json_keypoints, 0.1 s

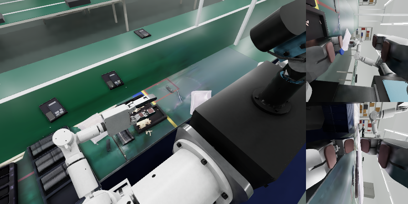R 260 -328 37, 11 98 -15, 2 14 99, 15. L 416 -1 166, -5 -100 -8, 0 -8 100, 101. Camera -24 318 832, 52 -38 -76, -59 -81 -1
{"right": {"points": [246.5, -446.5, 54.9, 259.1, -330.9, 20.3, 259.9, -326.0, 54.6]}, "left": {"points": [422.6, 118.9, 176.1, 416.3, -5.6, 226.4, 416.0, 4.5, 106.0]}}

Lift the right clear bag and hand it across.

{"right": {"points": [254.4, -436.6, 88.3, 264.2, -319.7, 57.4, 264.6, -315.8, 93.1]}, "left": {"points": [425.3, 121.4, 177.5, 419.3, -3.1, 227.4, 419.3, 7.1, 107.3]}}
